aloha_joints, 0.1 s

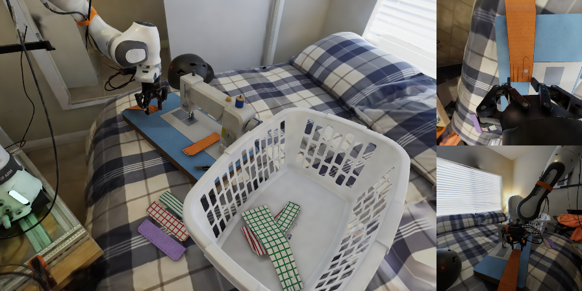R joints 6 25 -5 -125 7 144 92, 537 20 142, -9 4 -100, 99 -8 -9, 57. Camera 91 -713 732, 55 45 -70, 65 -76 2
[0.108, 0.430, -0.079, -2.175, 0.123, 2.521, 1.599, 0.67]

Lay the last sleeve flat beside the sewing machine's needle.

[0.066, 0.508, -0.074, -2.166, 0.141, 2.604, 1.526, 0.54]
